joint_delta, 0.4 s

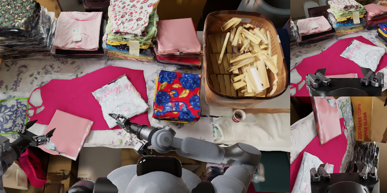R joints -24 59 -44 124 -50 -21 -40, 365 183 174, 46 78 -42, 21 37 91, 76. L joints 133 -53 -111 -123 -51 33 50, 291 452 277, 75 -30 -58, -37 -93 0, 90. Camera -14 29 1248, 42 1 -91, 3 -100 1

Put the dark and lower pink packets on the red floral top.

R500504525478496500498501
